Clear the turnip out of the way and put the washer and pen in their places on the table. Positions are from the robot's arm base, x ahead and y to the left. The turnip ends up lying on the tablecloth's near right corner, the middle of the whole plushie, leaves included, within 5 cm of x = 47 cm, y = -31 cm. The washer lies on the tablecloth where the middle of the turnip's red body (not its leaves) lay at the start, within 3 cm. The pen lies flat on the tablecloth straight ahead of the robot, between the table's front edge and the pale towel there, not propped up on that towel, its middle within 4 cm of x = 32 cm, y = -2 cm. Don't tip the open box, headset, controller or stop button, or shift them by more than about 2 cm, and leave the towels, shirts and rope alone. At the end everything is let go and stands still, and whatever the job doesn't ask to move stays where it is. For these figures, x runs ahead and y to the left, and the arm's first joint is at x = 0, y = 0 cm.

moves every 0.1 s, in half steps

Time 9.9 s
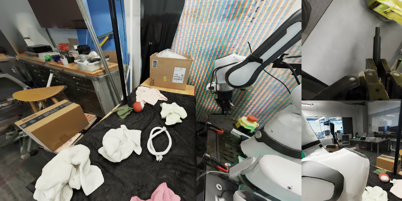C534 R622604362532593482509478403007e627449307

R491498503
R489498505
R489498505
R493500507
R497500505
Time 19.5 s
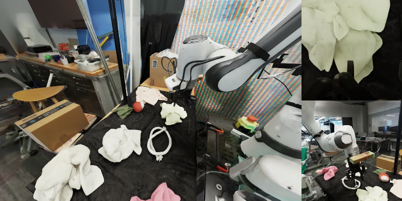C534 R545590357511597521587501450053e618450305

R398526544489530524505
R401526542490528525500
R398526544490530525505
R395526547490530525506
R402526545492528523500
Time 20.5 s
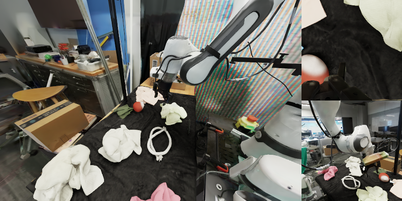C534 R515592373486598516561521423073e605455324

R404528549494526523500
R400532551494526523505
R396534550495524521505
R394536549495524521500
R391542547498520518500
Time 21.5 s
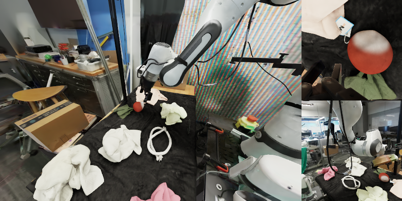C534 R489596387470594517536528411080e591467338

R437546525
R444546522
R452544521
R459542518
R465540515
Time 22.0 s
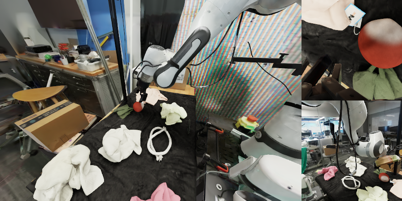C534 R481598390467593517535529411080e586472342

R468538515
R471538514
R472538513
R477536509
R483534508
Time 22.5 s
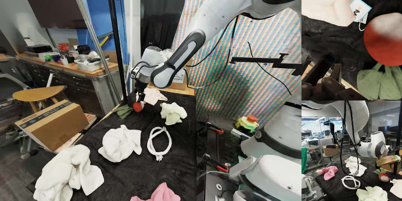C534 R478600392467593517535529411080e585475343

R487532505
R489532505
R491530506
R492530504
R491528503
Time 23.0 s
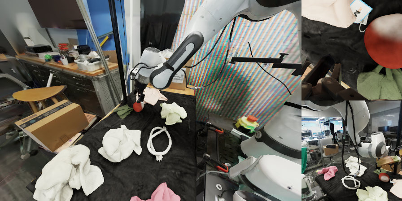C534 R477602392469593517535528411080e583476343

R491520503
R493510503
R498502503
R502496501
R504494501
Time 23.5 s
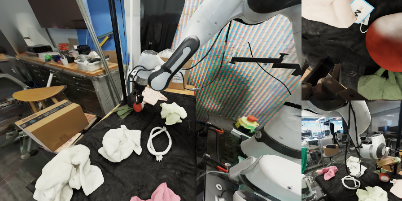C534 R475604393470594518535528411080e581479344

R504494498
R504496498
R504496498
R504496498
R504496498
R504496498
R504496498
R505496496
R505496496
R505498496
R505498496
R505500496
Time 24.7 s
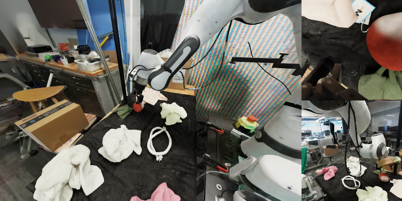C534 R476604393470594518535528411080e581478344

R505500496
R504500498
hold
hold
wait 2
R501502498496502495500
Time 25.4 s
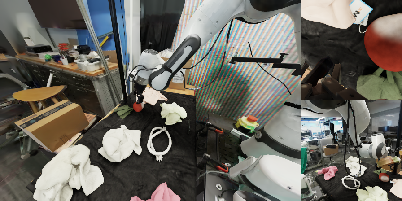C534 R476604392470594518536528411080e582478343

R503504495491502489500
R504506491484502477500
R498504489480500469500
R492506490476498467500
R486514488475496466500
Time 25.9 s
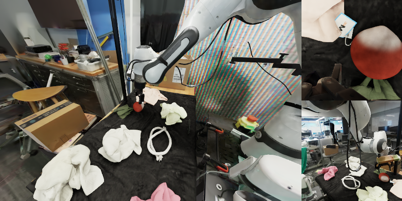C534 R481603390488599511537514408080e581478344

R480532491475496473500
R475548495477496480500
R470560499483496489500
R470566499488496497500
R470566499491498499500
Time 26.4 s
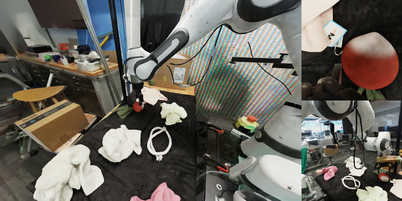C534 R482608389501600502538502408080e578485347

R471564497493498500500
R470560499494496501500
R470558501496496502500
R472558503
R472556505
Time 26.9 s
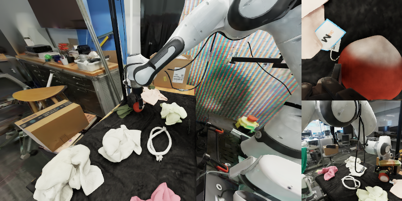C534 R482616387503600499538499407080e575489349

R471546507499496504500
R470536509501496506500
R469528510501496506460
R471522511501496506460
R472520510501496506460
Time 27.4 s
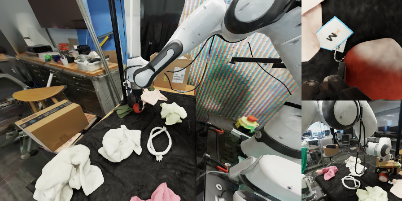C534 R482618387502600499538498407071e574491349

R473522508501496506460
R476522508501496506460
R481520504499498504460
R487520501
R493520500
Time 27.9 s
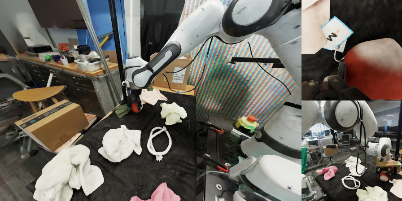C534 R479618389501600500539500408071e573493349

R494520498
R495520497
R501516481
R506510466
R510494456
R518476449
R522438450
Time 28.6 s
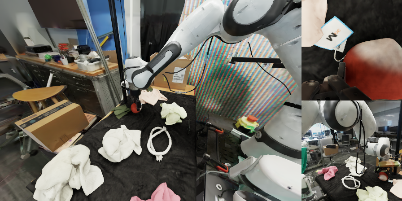C534 R478618386500600501541501409071e573492348

R525402456
R525406466
R531426475
R537456477496504495490
R536478479496504495490
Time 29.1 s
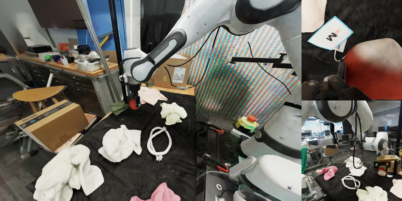C534 R477607384498600501541502409071e576485345

R533488479496504495490
R531486482496504495490
R527484485496504495490
R519484489
R512488493
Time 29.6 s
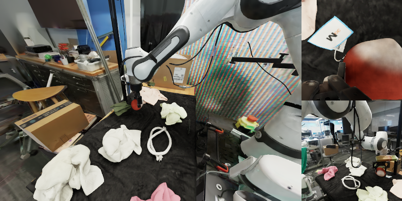C534 R481606382500600500539500408071e577483345

R503494495
hold
R496504499
R496506502
R495504504
R495504504
R495504504
R493504503
R493504503
R493504503
R493504503
R493504503
R493504503
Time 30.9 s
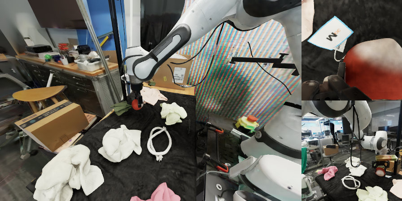C534 R482606381501600499539499408071e578482344

R495502504
R496502502
hold
hold
hold
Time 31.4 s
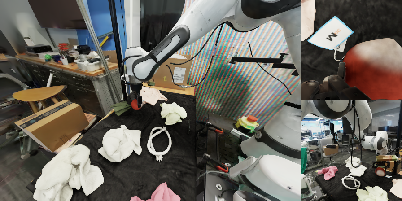C534 R481606382500600499539499408071e578482345

hold
R515476506
R531452511
R556438521500502500490
R579428527500506500490
R599428526500508500490
R588446513
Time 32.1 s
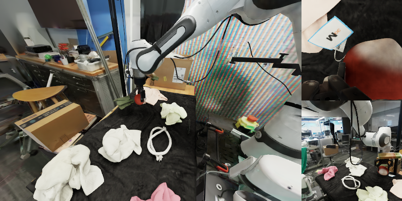C534 R487598388500600500535500406071e583477344

R595462509498508499490
R600476510498512499490
R611484515500514500490
R592486514502512501490
R594488518503512502490
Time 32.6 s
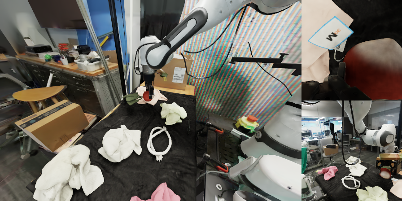C534 R501595392502600498528498404071e591471343

R596488519502514504490
R604490525502516504490
R590490520502514504490
R592490521505514503490
R594490522505516503490
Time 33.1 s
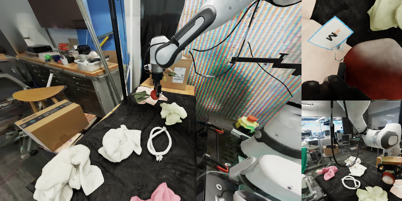C534 R515595398502600498519497402071e596466342

R601490525505518503490
R587490518504514505490
R590488520504514505490
R595488521504516505490
R603490526505518503490
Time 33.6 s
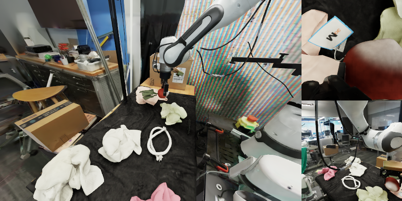C534 R529595404501600498508498400071e602463341

R587490521505514503490
R589490519505514503490
R590490520505516503490
R600490524505518503490
R586490520505514503490
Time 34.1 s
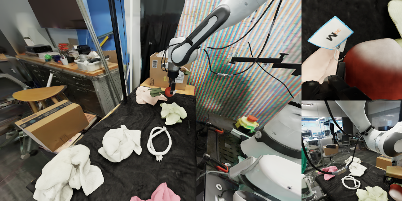C534 R543595410502600498498498400070e606461340

R589490519504514505490
R590490520504514505490
R600490524505518503490
R584490518505514503490
R585492517505514503490
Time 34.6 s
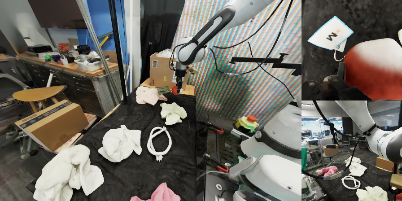C534 R557595416502600498488498401070e611459339

R587492518505516503490
R596492522505518503490
R581492516505514503490
R578510517505512503490
R575526514505512503490
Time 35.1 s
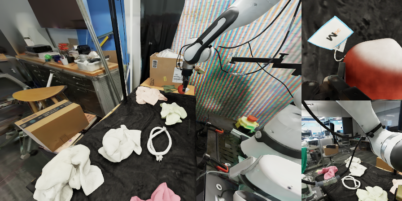C534 R569595421502600498479498402070e614459339

R581544516505514503490
R563538511504510505490
R545558509502506504490
R528574505
R521590502
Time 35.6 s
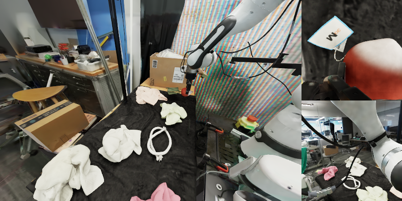C534 R579604423501600498473498404070e614461344

R519594501
R519592503
R517576504
R514562507
R513538509506498502490
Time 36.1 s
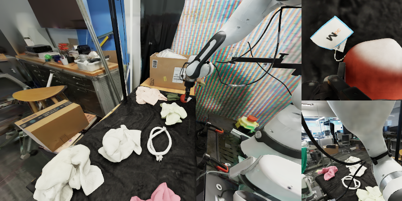C534 R580618422500600497473497404070e612467353

R512520511507498500490
R512516508506498499514
R512516508506498499512
R513516506506498499512
R512516508506498499506
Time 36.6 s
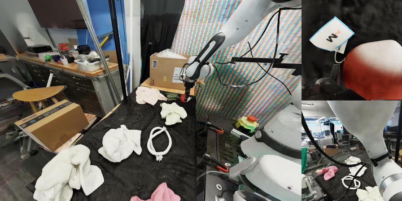C534 R580620423500600498473498404083e612468354

R511510505
R506502502
R501494498
R499492497
R501492496
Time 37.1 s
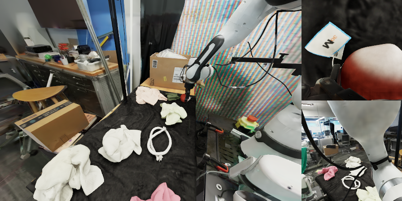C534 R581621424500600500474500403082e611469355

R501492496
R503492495
R503466495
R503442495
R503404492
R503374488
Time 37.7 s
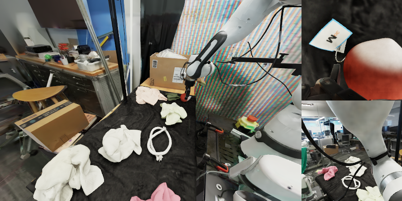C534 R581615426500600502474502403082e612466350

R500354476496502499471
R493346464494502501471
R486348452494502501460
R484352446493502503460
R486398452493502503467
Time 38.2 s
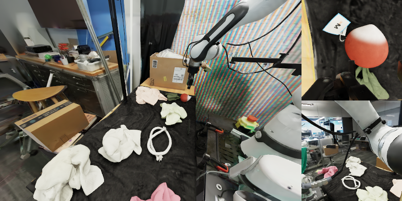C534 R580588424501600502474503403045e618456334

R493442461493502503477
R496480471493502503487
R495502475492502502500
R493506481492502502500
R491504484493502503500
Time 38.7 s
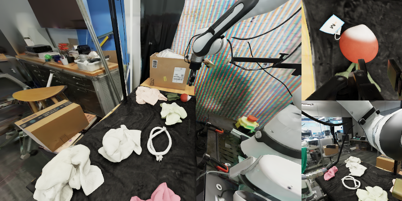C534 R580583420501600502474502404027e619453328

R492502490493502503500
R494500494
hold
R501498506
R503498507
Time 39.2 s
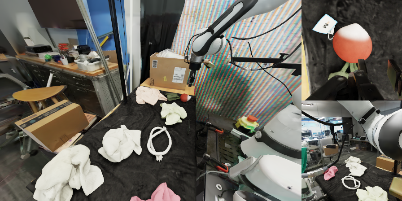C534 R579583419500600499472499404027e619453328

R502498508
R500498507
R498500503
hold
hold
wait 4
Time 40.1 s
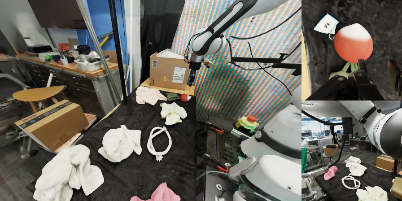C534 R579583419500600499473499404027e619453328

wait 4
R495500497502496501500e499500497
R481504485500490500500e496500495
R460512466499478502500e493500493
R434520441496466502500e488498489
R410528412494454506500e482498483
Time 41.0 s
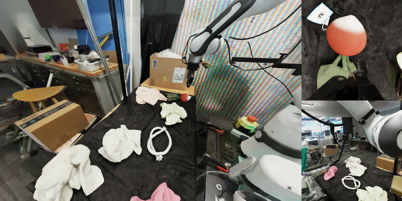C534 R573584415499600497484497401027e618453328

R396536386493442507500e479498478
R388540362493430507500e477496473
R390544341493422510500e476496467
R395548323493414510500e478494461
R407550306492406512500e480494458
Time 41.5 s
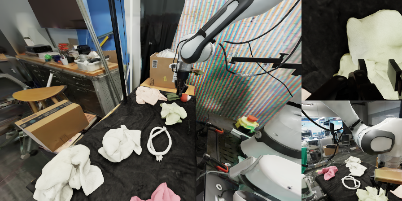C534 R552591391498599488525489404027e613454326

R421550292494400513500e484494453
R438548282493396514500e486492449
R458548276493394514500e491492446
R482544273493392514500e497492445
R504542276493392514500e503490442
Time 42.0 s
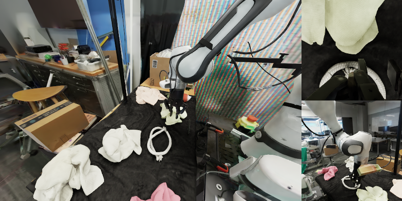C534 R537601348503598478580485442027e607454318

R527540282492392516500e509490441
R548536293492392516500e515490442
R567532309492394516500e522488442
R582528329493398514500e527488446
R595524349493402514500e532488449
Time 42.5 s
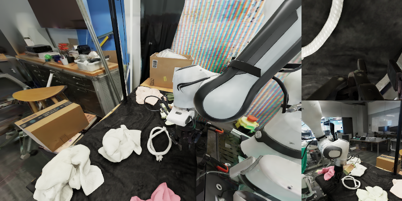C534 R544610303515595473598489515027e604453309

R599520372493408514500e537488453
R602518395494414515500e539488456
R600514416495422514500e542488463
R594512436495430514500e541488468
R585508453497440512500e542490473
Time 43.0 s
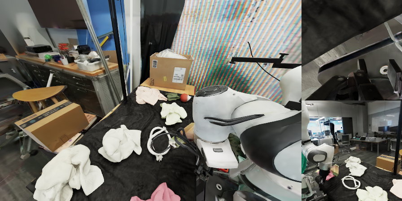C534 R559615282524594476580495560027e605453302

R572506472499450512500e541490479
R557502488500460510500e537490484
R539500500502474511500e536490490
R523496508503484509500e532492495
R514494515503492509500
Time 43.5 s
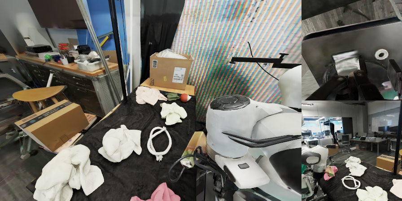C534 R569616275527594479563499578027e607453299

R509494518504496508500
R507494519504498508500
R507494519504500508500
R507494519504500508500
R508494517504500508500
